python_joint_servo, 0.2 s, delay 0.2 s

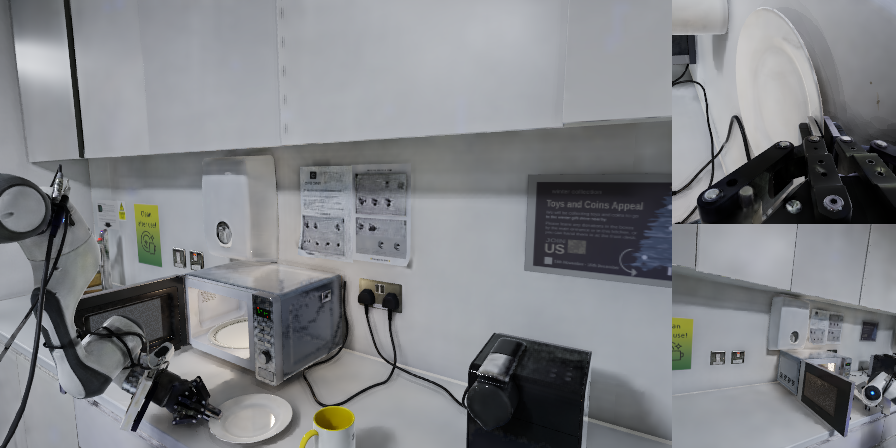R joints -12 2 30 -153 -89 122 62, 451 -42 18, 46 -74 -48, -25 42 -87, 7. Camera -91 -802 579, 80 59 -13, 60 -80 -2
arm.servo_j([-0.215, 0.029, 0.525, -2.674, -1.562, 2.125, 1.078])
arm.gripper.move(0.007)

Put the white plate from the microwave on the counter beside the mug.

arm.servo_j([-0.198, -0.021, 0.552, -2.693, -1.492, 2.131, 1.042])
arm.gripper.move(0.022)
